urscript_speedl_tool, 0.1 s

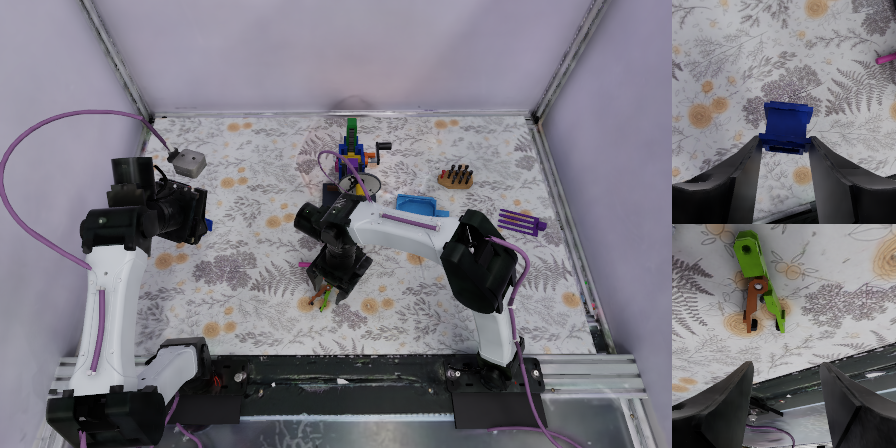R -16 886 360, -4 100 -4, 84 1 -54, 52. L -274 720 430, 22 74 63, 95 0 -33, 35. Camera 958, 0 86 51, 100 0 0

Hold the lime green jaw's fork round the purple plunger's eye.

speedl(in_tool([-0.007, -0.022, 0.026, -0.01, 0.01, 0.05]), a=5) # right
rq_move(103) # right
speedl(in_tool([0.000, 0.000, 0.000, 0.00, 0.00, 0.00]), a=5) # left
rq_move(184) # left
